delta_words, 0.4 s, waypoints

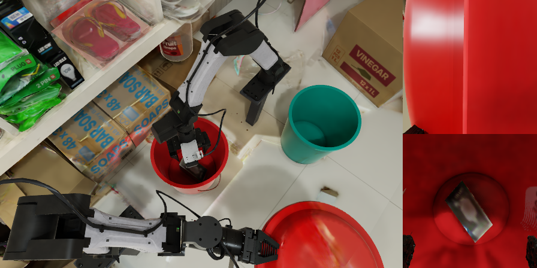R -37 913 337, 11 95 -30, -96 2 -29, 93. L 166 648 13, 98 11 -19, -10 99 2, 42. Camera 1163, 0 91 41, 100 0 0

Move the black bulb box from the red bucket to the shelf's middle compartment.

R left 2 down 137 away 14 ccw 30 tipleft 7 open 1 L close 6
